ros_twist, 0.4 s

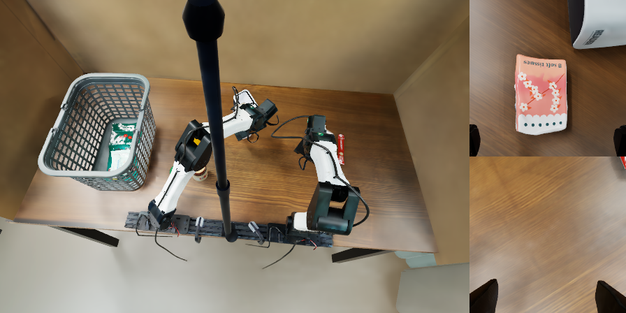R 300 -304 124, 34 -23 -91, -55 -83 0, 69. L 429 -40 83, 49 15 -86, 52 -84 15, 88. Camera -194 -28 988, 47 3 -88, 9 -100 2

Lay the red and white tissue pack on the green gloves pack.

right_twist: {linear: {x: 0.000, y: 0.000, z: 0.000}, angular: {x: 0.00, y: 0.00, z: 0.00}}
right_gripper: {position: 0.070}
left_twist: {linear: {x: 0.000, y: 0.001, z: 0.001}, angular: {x: 0.01, y: -0.01, z: -0.01}}
left_gripper: {position: 0.087}
